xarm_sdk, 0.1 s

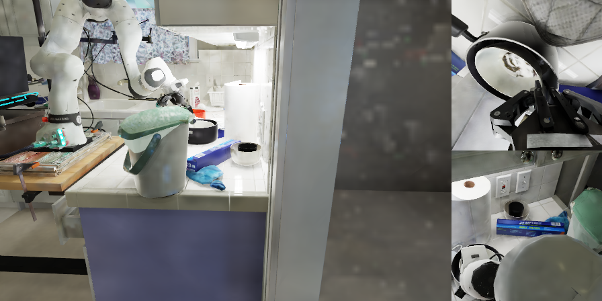R 534 187 89, 52 4 -85, -48 84 -26, 5. Camera 754 -1189 396, -4 95 -32, 100 4 0
arm.set_servo_cartesian([533.5, 187.4, 88.6, -163.0, 27.2, -142.2])
arm.set_gripper_position(53)

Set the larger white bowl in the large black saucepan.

arm.set_servo_cartesian([533.4, 187.6, 88.9, -163.1, 27.2, -142.2])
arm.set_gripper_position(19)
